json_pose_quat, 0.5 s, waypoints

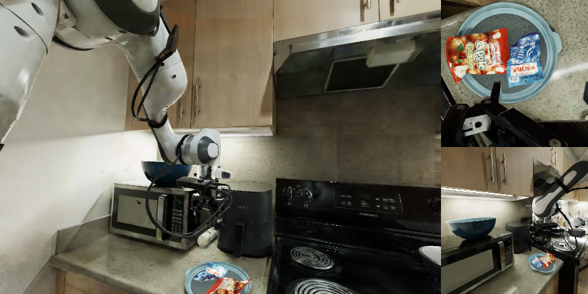R 565 -20 188, 1 0 -100, 28 96 0, 89. Camera -25 -299 424, 93 37 7, 37 -93 3
{"arm": {"position": [0.565, -0.020, 0.188], "rotation": [0.007, 0.140, 0.990, -0.001], "gripper": 0.089}}

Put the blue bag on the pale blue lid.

{"arm": {"position": [0.570, -0.021, 0.186], "rotation": [-0.002, 0.139, 0.990, 0.000], "gripper": 0.088}}
